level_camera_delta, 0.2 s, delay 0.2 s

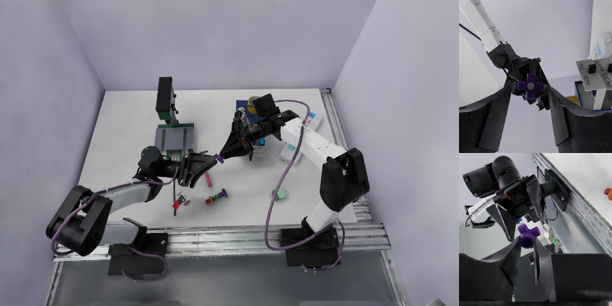R -10 703 416, -91 37 -20, 40 91 -9, 18. L -51 712 384, 99 -2 -12, 5 96 28, 55. Camera 954, 1 86 51, 100 -1 0

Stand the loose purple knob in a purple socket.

R500500500500500500482 L512499504500495500501
